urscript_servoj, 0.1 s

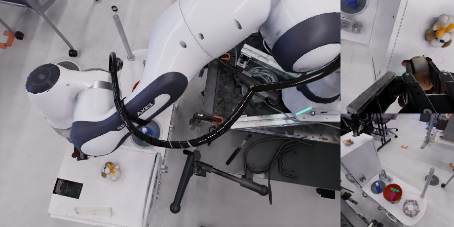R joints 15 42 11 -84 8 129 -2, 652 343 454, -5 25 -97, -34 91 25, 28. Camera 396 396 1221, 6 -26 -96, -98 -21 0
servoj([0.2645, 0.7414, 0.1956, -1.4653, 0.1417, 2.2567, -0.0388])
rq_move(173)

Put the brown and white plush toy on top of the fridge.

servoj([0.2949, 0.8303, 0.2012, -1.3684, 0.1513, 2.2611, -0.0070])
rq_move(255)
